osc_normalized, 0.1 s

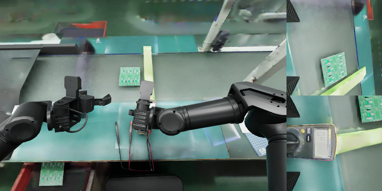R 411 -20 76, 35 -6 -93, -18 -98 0, 108. L 501 217 137, 69 -14 -71, -19 -98 1, 107. Camera 158 4 717, 50 -1 -87, -2 -100 0

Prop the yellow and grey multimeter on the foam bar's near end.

[0.003, -0.098, 0.063, -0.002, 0.023, 0.050, -1.00, 0.000, 0.000, 0.000, 0.000, 0.000, 0.000, -1.00]
